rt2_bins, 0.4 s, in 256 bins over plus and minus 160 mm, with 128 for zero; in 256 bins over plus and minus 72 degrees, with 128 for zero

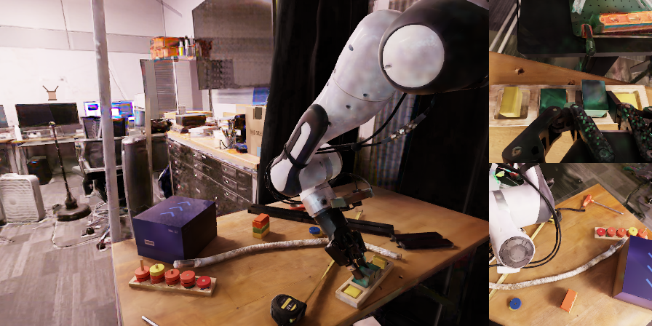R 370 -125 36, -68 9 -73, 4 100 8, 29. Camera 136 475 469, 71 -66 -25, -69 -73 -2

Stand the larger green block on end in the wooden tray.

0 128 127 128 128 128 128 212
